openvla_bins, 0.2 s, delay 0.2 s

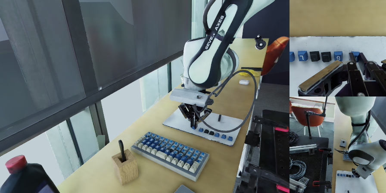R 207 118 734, 9 91 41, -80 -18 58, 14. Camera 450, -9 -91 -41

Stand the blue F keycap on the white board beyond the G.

128 128 128 128 128 128 1
